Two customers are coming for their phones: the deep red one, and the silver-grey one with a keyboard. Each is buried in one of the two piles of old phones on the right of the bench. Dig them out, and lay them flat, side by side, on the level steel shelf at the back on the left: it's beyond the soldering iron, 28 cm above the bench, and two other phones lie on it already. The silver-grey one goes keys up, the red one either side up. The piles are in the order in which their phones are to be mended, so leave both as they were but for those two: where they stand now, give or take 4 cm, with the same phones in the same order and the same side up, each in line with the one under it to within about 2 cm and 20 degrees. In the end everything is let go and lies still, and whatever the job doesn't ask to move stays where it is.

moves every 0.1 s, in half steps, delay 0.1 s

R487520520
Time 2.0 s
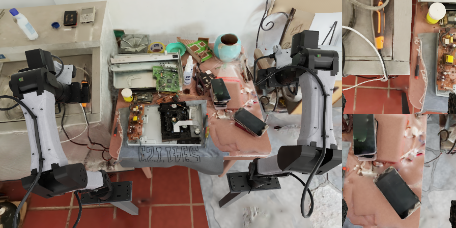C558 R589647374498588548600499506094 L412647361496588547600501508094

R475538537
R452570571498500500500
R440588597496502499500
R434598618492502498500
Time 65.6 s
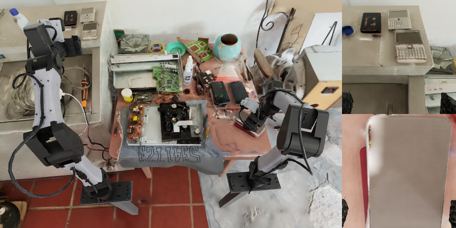C558 R589714369480597514564502577093 L399628416494537593600500507080

R501502506
hold
hold
hold
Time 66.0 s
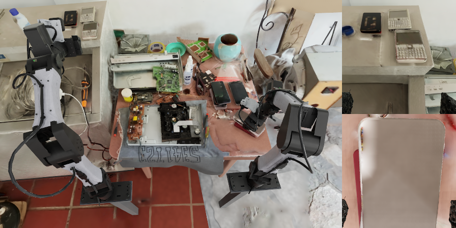C558 R590714370480597515564501577093 L399628416494537593600500507080

hold
R500500498498500500460
R502500499498500500460
R502500499498500500479
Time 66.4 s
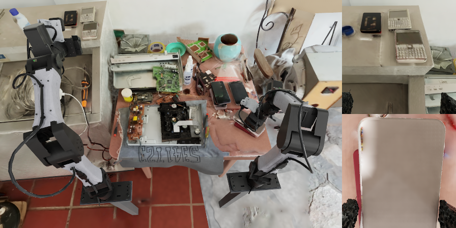C558 R590714370480597515564501577070 L399628416494537593600500507080

R502500499500500500488
R500500500500500500488
R500500500500500500488
R500474502
R501450504
R499430539500508500490
R498416576500518500490
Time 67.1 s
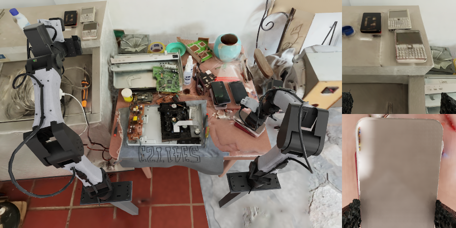C558 R590712370480597515564501577066 L399628416494537593600500507080

R496436602500538500490
R492466603496556501490
R492486591494568501490
R496488592494576499490
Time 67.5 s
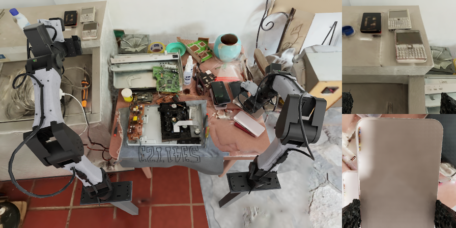C558 R589705387482597519575501567066 L399628416494537593600500507080

R502482603500580498490
R505478614505582497490
R505488614505576497490
R506498612505570495490
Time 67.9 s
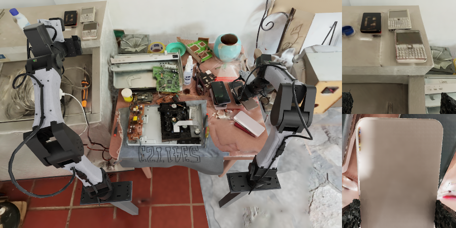C558 R587706401489597520593503538066 L399628416494537593600500507080

R505516592505550495490
R505530573505534495490
R506532551507520496490
R508528545512514495490
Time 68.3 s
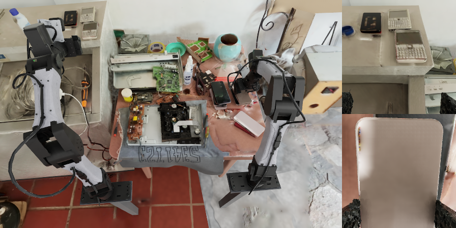C558 R586713412493598518598504517066 L399628416494537593600500507080

R507514541514508495490
R506508536515506496490
R504506526512506495490
R504504519510506494490
